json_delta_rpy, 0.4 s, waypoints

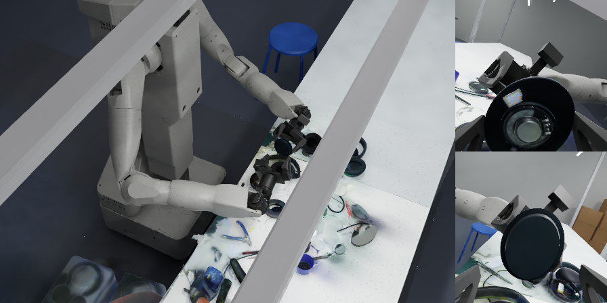R 572 -112 182, -8 98 17, 94 2 33, 89. L 572 -53 192, 5 -99 16, -91 2 42, 76. Base. Camera 1026 -1424 1813, -30 58 -76, 89 45 0

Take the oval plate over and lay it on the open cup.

{"right": {"position": {"x": -0.7, "y": 41.7, "z": 7.6}, "rotation": {"roll": 0.7, "pitch": -0.1, "yaw": 0.5}, "grip": 1.00}, "left": {"position": {"x": -0.2, "y": 0.0, "z": -0.4}, "rotation": {"roll": 0.1, "pitch": 0.1, "yaw": 0.0}, "grip": 0.79}}
